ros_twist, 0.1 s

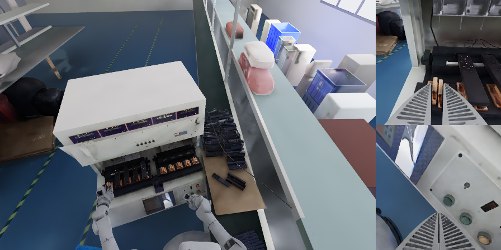R 485 63 -116, 36 30 -88, 89 -40 22, 0. L 502 670 75, 79 34 -52, 40 -92 0, 19. Camera -41 20 1322, 69 4 -72, 4 -100 -2

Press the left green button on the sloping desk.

right_twist: {linear: {x: 0.000, y: 0.000, z: 0.000}, angular: {x: 0.00, y: 0.00, z: 0.00}}
right_gripper: {position: 0.000}
left_twist: {linear: {x: 0.120, y: 0.044, z: 0.000}, angular: {x: 0.00, y: 0.00, z: 0.00}}
left_gripper: {position: 0.000}
